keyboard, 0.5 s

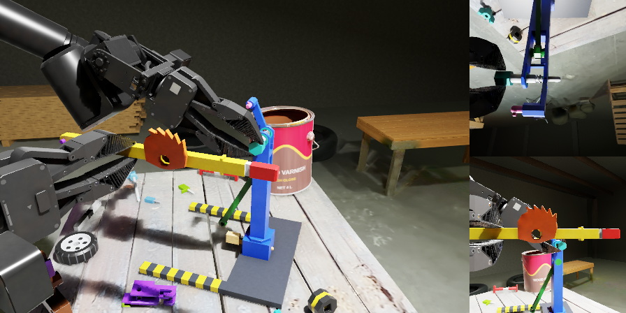R -137 180 411, 56 0 83, -1 100 0, 16. L 29 209 501, 85 50 -19, 48 -87 -15, 20. Camera 467, 0 41 91, 100 0 0

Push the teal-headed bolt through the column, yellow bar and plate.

R> x16 L> a2 f1 s7 x20
